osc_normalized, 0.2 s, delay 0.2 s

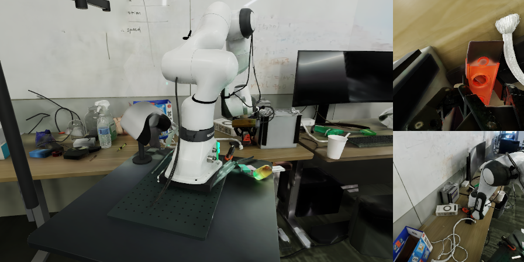R 584 -130 36, 24 -14 -96, 2 99 -14, 44. Camera -705 -222 525, 90 29 -33, 31 -95 0

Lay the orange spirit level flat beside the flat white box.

[0.007, -0.004, 0.006, -0.007, -0.009, -0.013, 0.92]
